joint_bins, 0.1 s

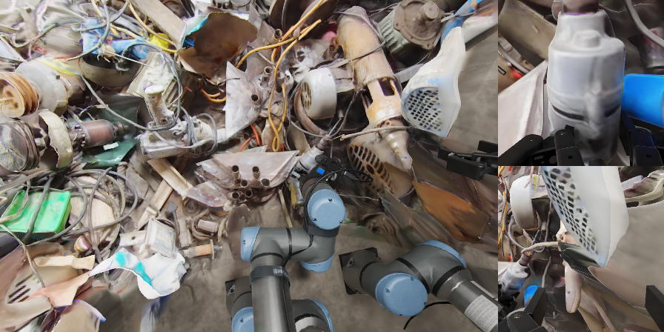R joints -73 -56 -109 -80 82 14, 374 -276 430, 44 -1 -90, -1 -100 0, 87. L joints -102 -87 -139 -26 81 25, 377 -52 100, 27 -22 -94, -64 -77 0, 39. Camera 386 215 915, 7 -10 -99, -19 -98 9

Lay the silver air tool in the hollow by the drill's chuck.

128 128 128 128 128 128 254 128 128 129 127 128 128 1
